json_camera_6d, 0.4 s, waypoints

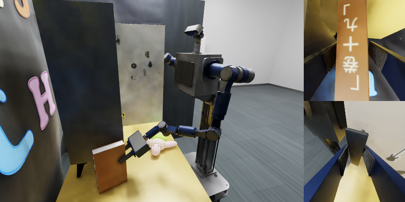R 44 -223 1238, 54 73 -41, -76 22 -61, 29. L -181 321 851, -80 58 -15, 39 32 -86, 58. Camera 768, 0 -94 -34
{"right": {"position": [0.044, -0.223, 1.238], "rotation": [0.356, -0.641, -0.680, -0.762, 0.221, -0.608], "gripper": 0.029}, "left": {"position": [-0.181, 0.321, 0.851], "rotation": [0.454, 0.748, 0.485, 0.390, 0.323, -0.862], "gripper": 0.058}}

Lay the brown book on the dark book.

{"right": {"position": [0.044, -0.222, 1.241], "rotation": [0.366, -0.640, -0.676, -0.755, 0.221, -0.617], "gripper": 0.024}, "left": {"position": [-0.182, 0.321, 0.851], "rotation": [0.453, 0.750, 0.482, 0.393, 0.318, -0.863], "gripper": 0.036}}
